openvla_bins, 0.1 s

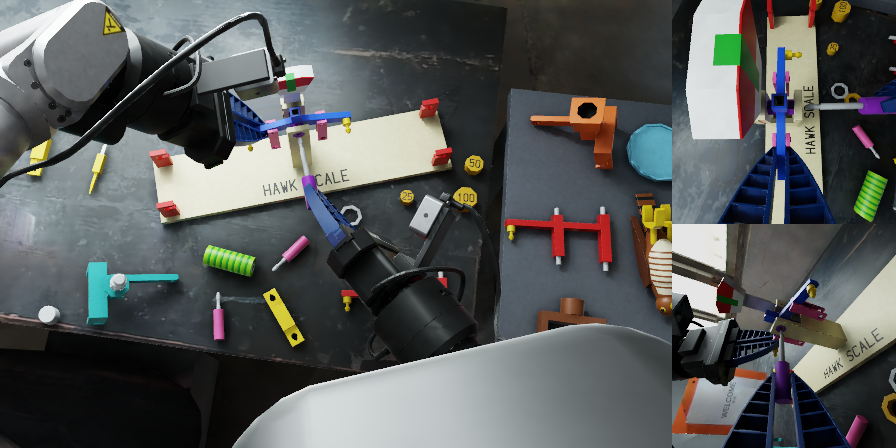R -25 -30 798, -57 -72 39, 38 19 90, 15. L -96 -112 830, 53 14 83, 20 94 -28, 8. Camera 869, 0 -29 -96

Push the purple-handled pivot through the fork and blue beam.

128 127 128 128 128 128 0 128 128 128 128 128 128 0
